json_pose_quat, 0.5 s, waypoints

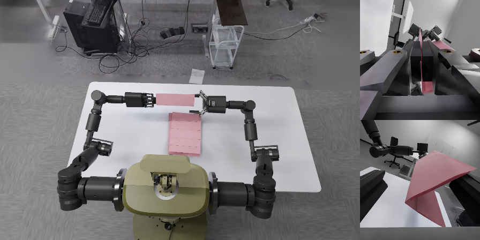R 490 -90 369, -1 100 -1, 91 1 41, 76. L 522 74 336, 1 -100 1, 30 1 95, 1. Camera -142 -41 1379, 46 0 -89, 4 -100 2
{"right": {"position": [0.490, -0.090, 0.369], "rotation": [0.384, -0.381, -0.599, -0.591], "gripper": 0.076}, "left": {"position": [0.522, 0.074, 0.336], "rotation": [0.702, 0.696, 0.110, -0.105], "gripper": 0.001}}

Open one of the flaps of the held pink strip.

{"right": {"position": [0.489, -0.090, 0.397], "rotation": [0.450, -0.446, -0.551, -0.544], "gripper": 0.077}, "left": {"position": [0.531, 0.074, 0.336], "rotation": [0.687, 0.679, 0.187, -0.181], "gripper": 0.000}}
